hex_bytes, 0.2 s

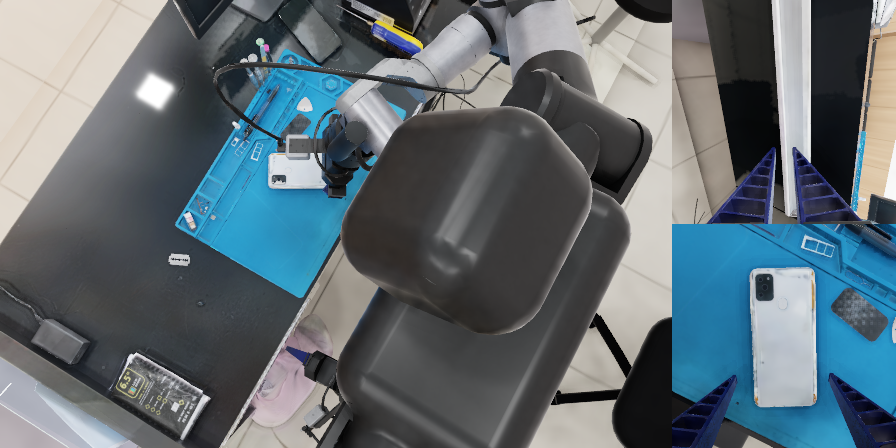R -22 1043 300, -34 94 0, 1 0 100, 93. L -93 1147 -71, -81 50 31, -43 -86 28, 19. Camera 1089, 0 99 17, 100 0 0

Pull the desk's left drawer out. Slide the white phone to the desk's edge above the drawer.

81B8088BE8008008001707848198C37F98007F8D85
